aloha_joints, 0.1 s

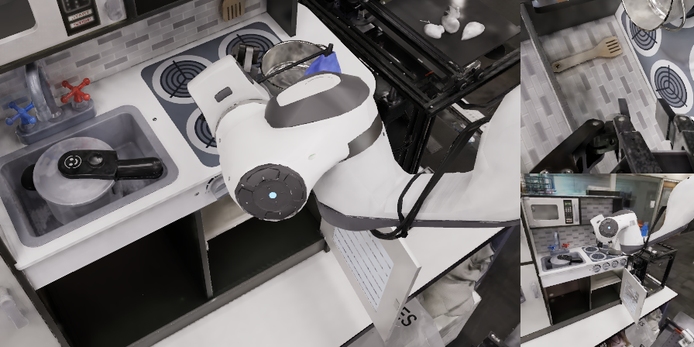R joints 39 -1 -26 -121 -86 138 34, 678 45 672, 75 -50 -42, -18 46 -87, 31. Camera 163 470 1344, 43 -40 -81, -68 -73 0
[0.689, -0.024, -0.454, -2.114, -1.504, 2.413, 0.587, 0.36]

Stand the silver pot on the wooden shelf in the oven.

[0.664, -0.095, -0.479, -2.163, -1.384, 2.375, 0.880, 0.36]
